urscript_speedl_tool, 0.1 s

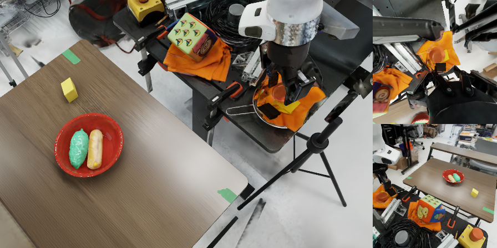R 195 600 372, 13 98 -14, 44 -18 -88, 56. Camera 686, -2 90 44, 100 2 0

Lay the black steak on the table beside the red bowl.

speedl(in_tool([0.001, -0.008, 0.044, 0.00, 0.00, 0.00]), a=5)
rq_move(93)
